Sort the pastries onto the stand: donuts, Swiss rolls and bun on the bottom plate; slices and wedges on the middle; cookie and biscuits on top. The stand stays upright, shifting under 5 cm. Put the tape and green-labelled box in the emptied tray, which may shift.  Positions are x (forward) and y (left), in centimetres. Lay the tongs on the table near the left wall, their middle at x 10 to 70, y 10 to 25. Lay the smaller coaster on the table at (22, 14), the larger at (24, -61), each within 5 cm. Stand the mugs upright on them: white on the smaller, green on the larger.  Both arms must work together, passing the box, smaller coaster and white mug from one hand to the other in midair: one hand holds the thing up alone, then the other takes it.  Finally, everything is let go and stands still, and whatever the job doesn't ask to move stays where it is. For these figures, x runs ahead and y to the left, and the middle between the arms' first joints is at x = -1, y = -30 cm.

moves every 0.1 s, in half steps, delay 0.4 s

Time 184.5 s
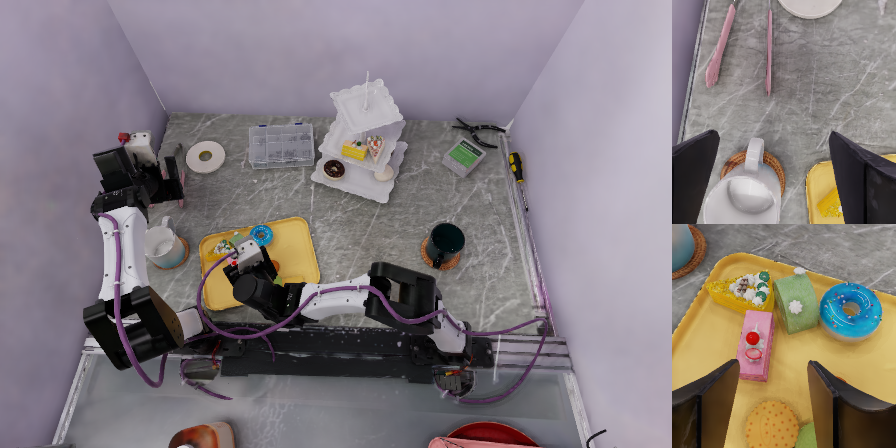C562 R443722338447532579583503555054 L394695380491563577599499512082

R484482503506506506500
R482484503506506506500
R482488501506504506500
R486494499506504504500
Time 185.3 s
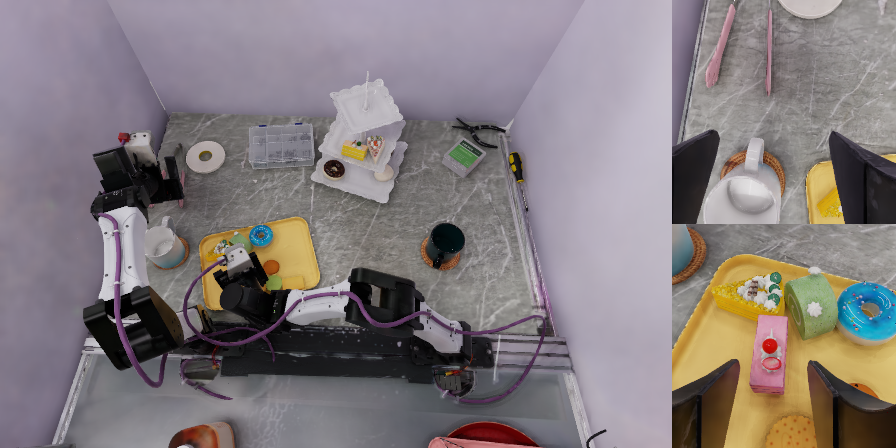C562 R438726338450530582586501552054 L394695380491563577599499512082

R494474504506504506500
R494474504506504506500
R494474504506504506500
R494478504504504506500
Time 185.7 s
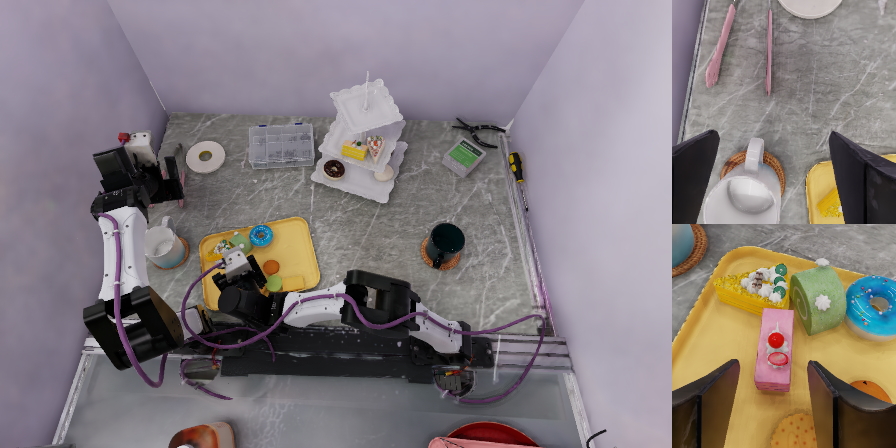C562 R438728337451530582586500552054 L394695380491563577599499512082

R496484502504502504500
R498492502
hold
hold
hold
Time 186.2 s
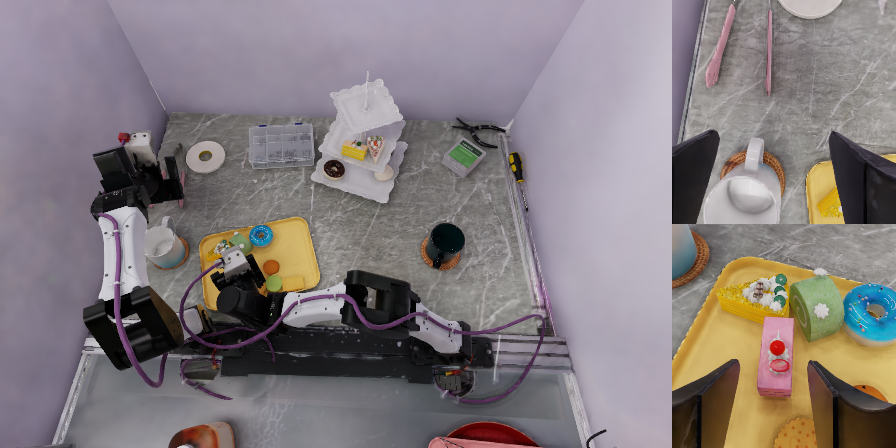C562 R437725338451527583586501550054 L394695380491563577599499512082

hold
R502508500498502502500
R502516502498506504500
R500530502498508504500
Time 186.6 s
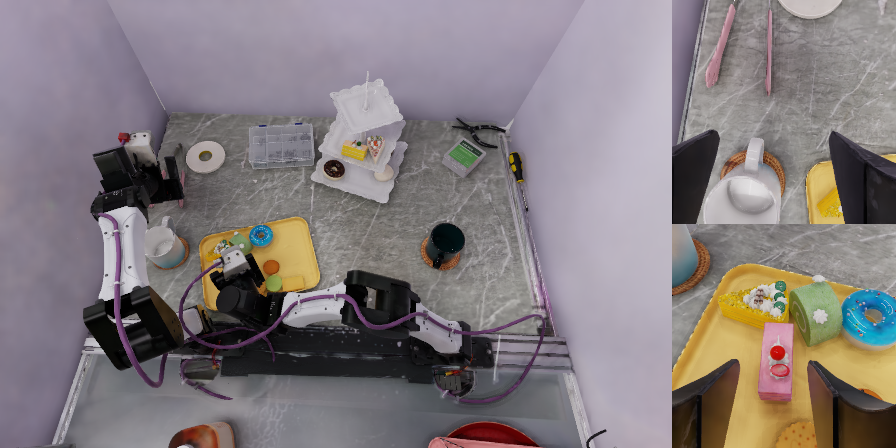C562 R437724338452526584587501550054 L394695380491563577599499512082

R500540502498508502500
R498542500498506502500
R498528498
R496516500498504506500
R496510500498502506500
R496514500498502506500
